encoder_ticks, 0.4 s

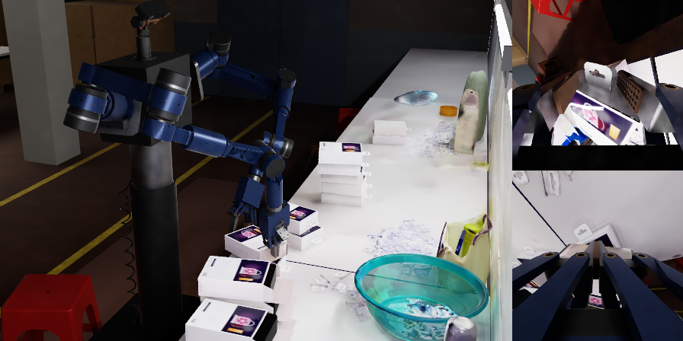R joints -13 56 -82 -75 -54 -97, 447 -164 105, -8 31 -95, -51 -83 -23, 0. L joints 22 73 -80 83 -29 -35, 288 -62 94, -6 -61 -79, 42 70 -58, 51. Camera 934 -1679 946, -32 88 -34, 94 34 0
1903,2682,1114,1197,1439,939,0,2299,2878,1132,2995,1723,1648,51

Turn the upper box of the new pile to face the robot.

1924,2762,1232,1258,1375,766,0,2280,2919,1093,3271,1728,1260,50
